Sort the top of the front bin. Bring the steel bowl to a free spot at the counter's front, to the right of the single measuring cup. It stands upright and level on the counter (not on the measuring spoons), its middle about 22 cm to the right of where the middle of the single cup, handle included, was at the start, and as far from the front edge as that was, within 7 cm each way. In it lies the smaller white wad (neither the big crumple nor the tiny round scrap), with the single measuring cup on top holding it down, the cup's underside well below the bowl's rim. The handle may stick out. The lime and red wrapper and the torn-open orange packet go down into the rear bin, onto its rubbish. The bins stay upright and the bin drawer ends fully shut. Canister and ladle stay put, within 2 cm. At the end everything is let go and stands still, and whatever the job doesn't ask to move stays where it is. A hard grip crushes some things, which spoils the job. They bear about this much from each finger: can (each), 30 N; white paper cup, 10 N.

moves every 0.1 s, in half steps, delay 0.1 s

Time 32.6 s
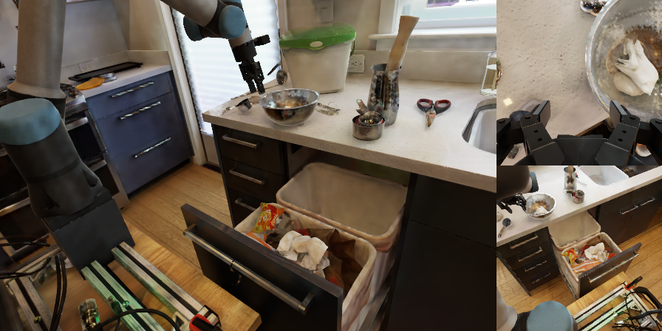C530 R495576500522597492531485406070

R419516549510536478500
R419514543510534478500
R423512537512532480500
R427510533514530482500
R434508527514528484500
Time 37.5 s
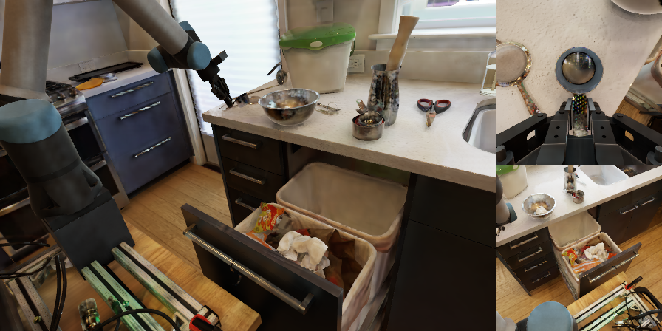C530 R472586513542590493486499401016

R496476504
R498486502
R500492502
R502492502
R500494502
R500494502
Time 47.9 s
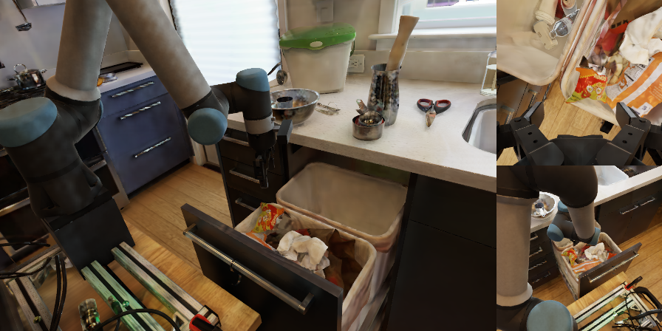C530 R497622426503600503467504406085

R476590472502534504500
R486542488500514502500
R492512498
R496502500
R496502502
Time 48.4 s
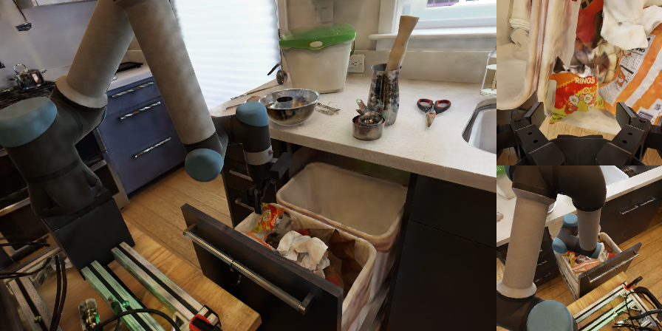C530 R494637421502600503449504414085

R496502502
R496502502
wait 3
R498510500
R498520500
R500528500
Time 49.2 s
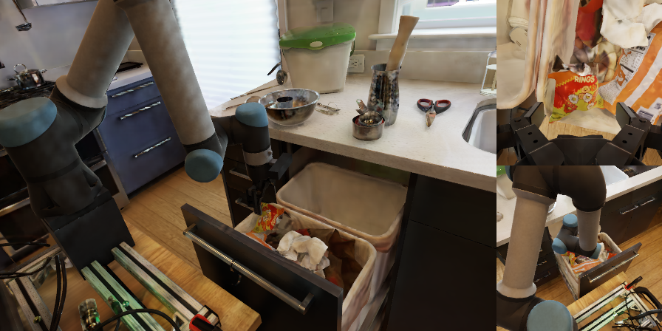C530 R494638422502600503449503414085

R502528500
R502528500500502500500
R502528500
R504528500
R504526500
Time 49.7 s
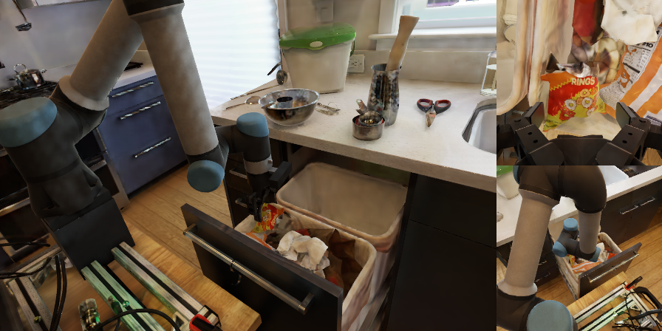C530 R493645422501600503448503414085

R502522496
R498516492
R498508488
R496502486
R498500490
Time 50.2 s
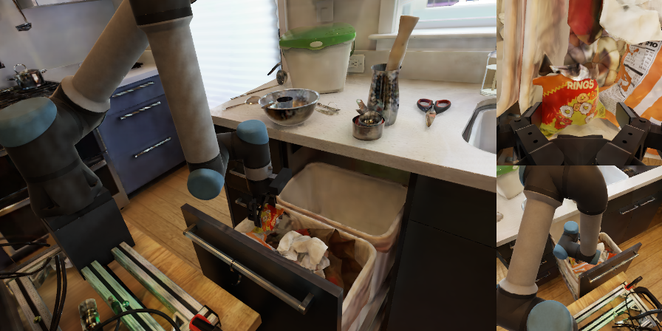C530 R492649420502600503448503414085

R498500494
R502510498
R502520498
R502528498
R502526500
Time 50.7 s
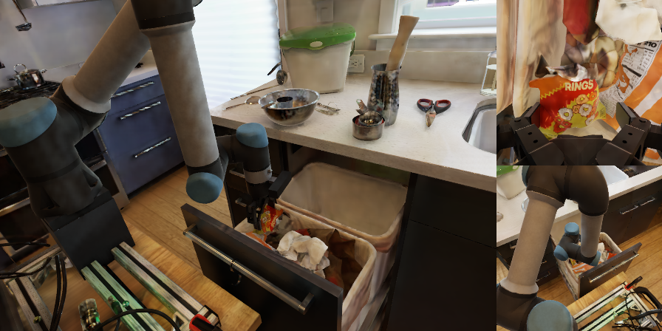C530 R492651420501600503448503414085

R504524500
R504520500
R504512498
R504504498
R506500498500500500478
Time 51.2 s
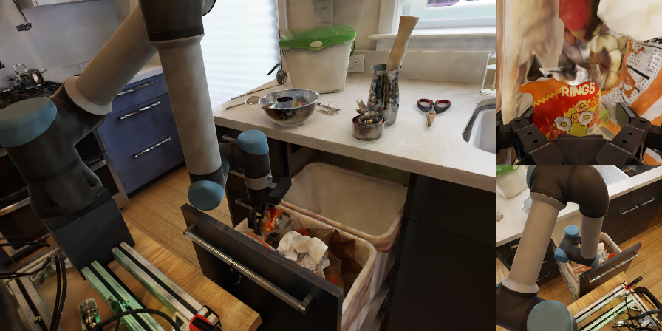C530 R492655420501600503448503414085

R506500498500500500478
R504500498500500498479
R502496500500500498490
R502498500500500500489
R500496502500500500489
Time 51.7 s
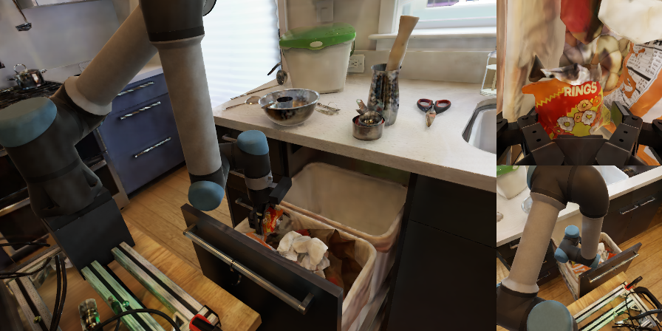C530 R492655420502600503448504414074

hold
hold
hold
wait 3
R502490500
R502480500
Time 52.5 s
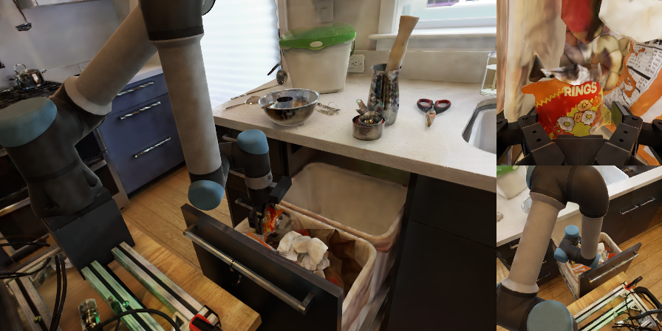C530 R492655420502600503448504414074

R500472500
R498472500
R498472500
R500472500
R500470500
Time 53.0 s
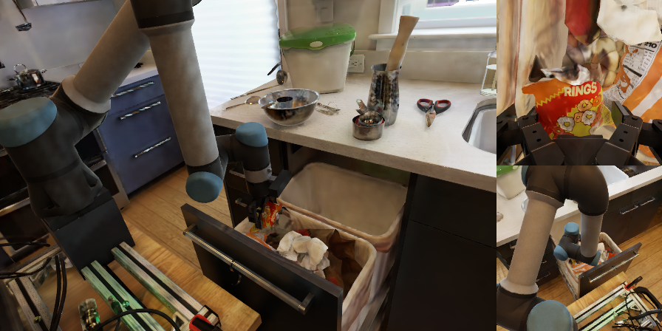C530 R492649420502600503448504414074

R500470500
R498470500
R498472500
R498472500
R498472500
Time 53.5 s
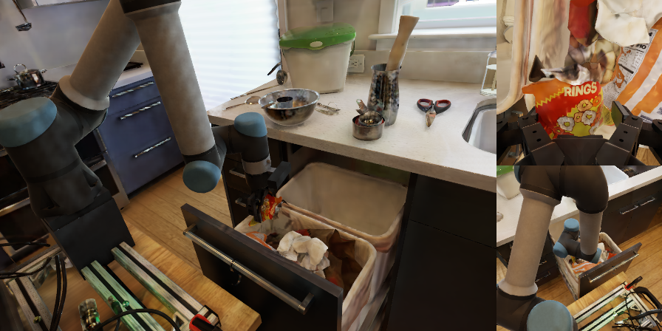C530 R492642420502600503448504414074

R498480500
R498492500
hold
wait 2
R524492490504510500490
R585470467514534496490
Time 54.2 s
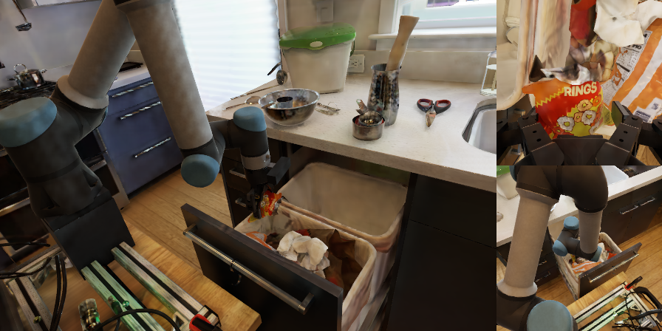C530 R493639420502600503448504415074

R657434431528564490490
R698402395536582487490
R686388381536578487490
R630410406526556490490
R561454451512526494490
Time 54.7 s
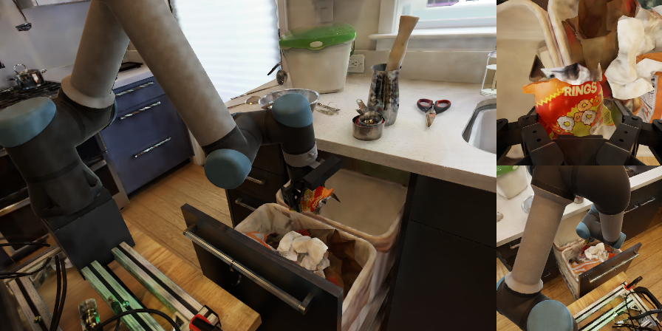C530 R529620400517596522414525456074

R516486484502508498490
R504498496
R502498496
hold
hold
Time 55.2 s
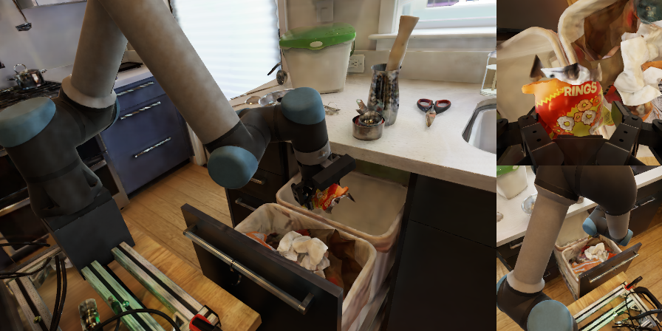C530 R531619398518596523413526459074

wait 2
R508506508504498502490
R521526532512490504490
R539554569526482508490
R552580605538476513490
R558594631548474517490
R556602647554474519490
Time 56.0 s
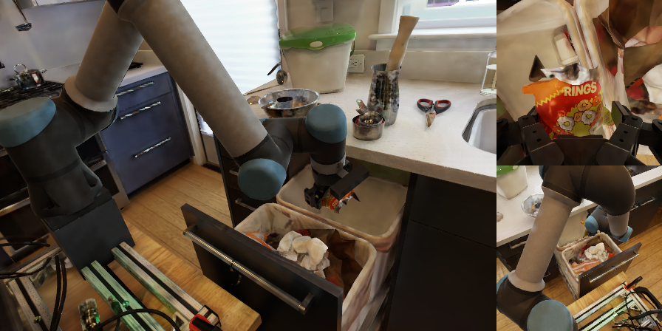C530 R539628411510591541416529455074

R547604655558476519490
R537600653558480519490
R528588640552486517490
R518576620544490515490
R510560594534494513490
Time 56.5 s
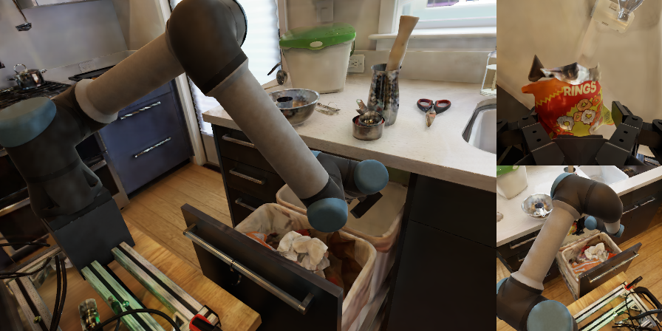C530 R549651447488563577418538457074

R503540560522496508490
R500520528510498504490
R496508508
R496504502
R494504502
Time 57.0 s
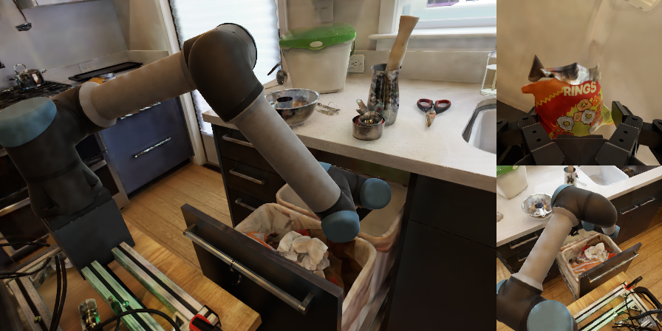C530 R550655454485555582418539459074

R496504502
R496504502
R496504502
R496504502
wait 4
R500508502498500502490
R502528502490500512490
R506558504478502522490
R508586506465502531490
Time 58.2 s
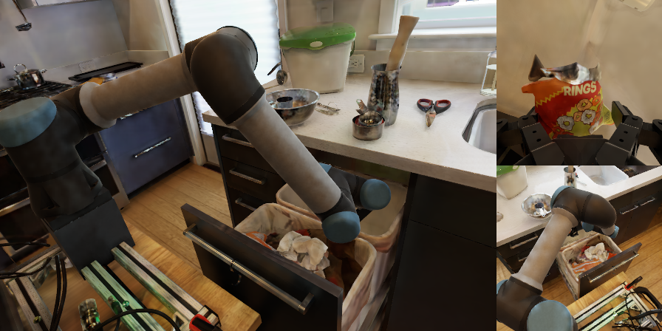C530 R550659454483557580416534458074

R508604506455504537490
R506614502447506541490
R504616498441510539490
R502612496439512535490
R500600494440514529490
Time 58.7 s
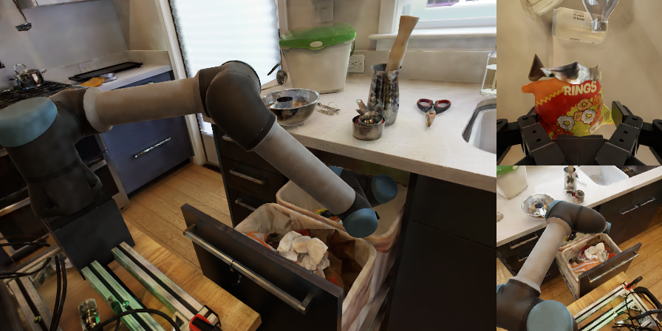C530 R551686454465578552410487458074

R498586492442516521490
R498568490448514515490
R498550492460512509490
R500530494476508506490
R500512498490504502490
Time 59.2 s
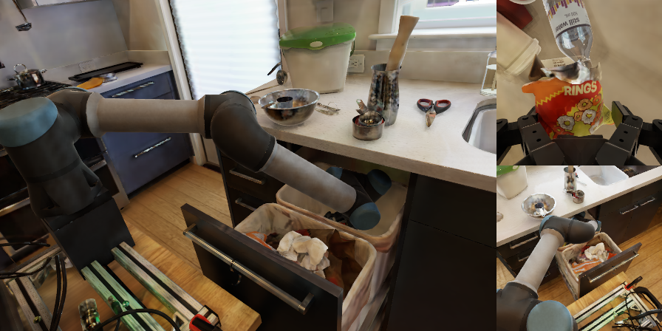C530 R550701453458588525410464477074

hold
hold
hold
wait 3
R500500500500500500514
R500500500500500500511
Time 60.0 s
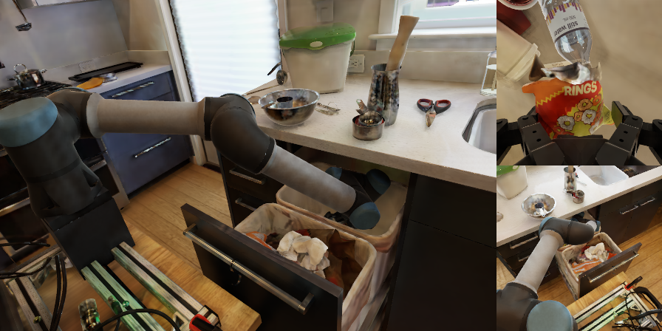C530 R551701452458588524410463478074

R500500500500500500511
R500500500500500500505
hold
hold
hold
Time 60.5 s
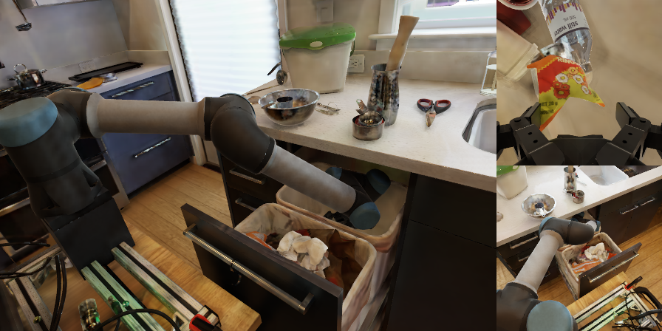C530 R551701452458588524410463478085

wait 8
R500496502504500500500
R502484504514496498500
R502464506528492494500
R506442506542488487500
R506420506552486481500
R510402504558486475500
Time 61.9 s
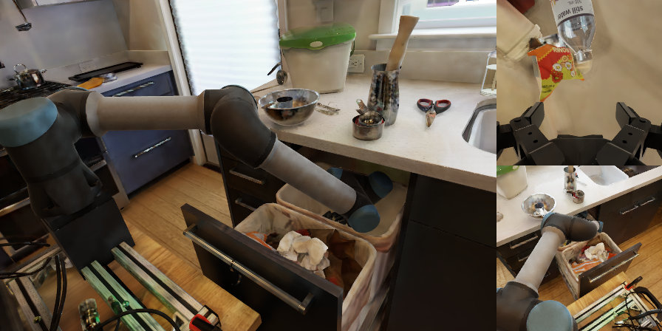C530 R550695454460583538410472466085

R508388502563488469500
R506378500563490463500
R502376496559492459500
R502378492551494459500
R502392490541498461500
